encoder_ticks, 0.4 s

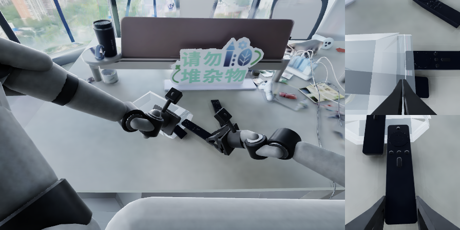R joints -3 66 -32 -133 38 28 -5, 453 -97 35, 52 58 -63, 74 -67 -1, 37. L joints 50 158 58 -132 119 -11 17, 498 43 80, 60 -48 -64, -64 -77 -1, 1. Torso joints 559. Base. Camera 62 59 546, 70 -1 -71, 1 -100 2
2010,2797,1686,535,2485,2365,1991,37,2621,3846,2704,545,3402,1927,2242,1,559,0,0,2048

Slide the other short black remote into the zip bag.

1949,2629,1650,623,2429,2448,1989,0,2621,3846,2704,545,3402,1927,2242,0,559,0,0,2048
